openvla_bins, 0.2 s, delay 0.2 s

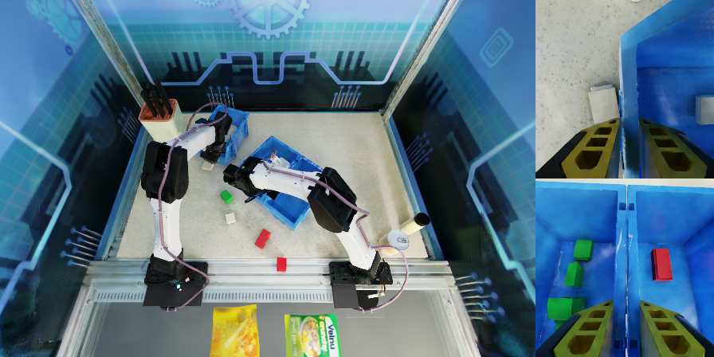R 36 11 853, 46 -8 88, 76 55 -34, 23. L -233 -90 970, -31 26 92, 39 -85 37, 14. Camera 847, 0 -50 -87

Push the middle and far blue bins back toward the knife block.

126 116 132 128 125 124 0 131 125 130 132 128 128 0
